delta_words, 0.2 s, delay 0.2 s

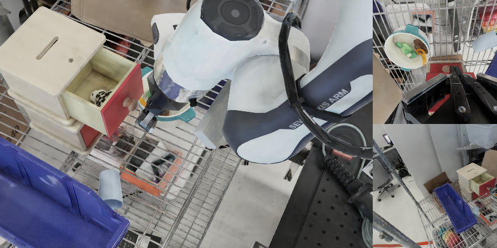R -64 697 426, -34 92 19, -50 0 -87, 3. Camera 864, 0 87 50, 100 0 0

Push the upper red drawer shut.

R left 49 up 1 away 26 tipleft 1 open 1
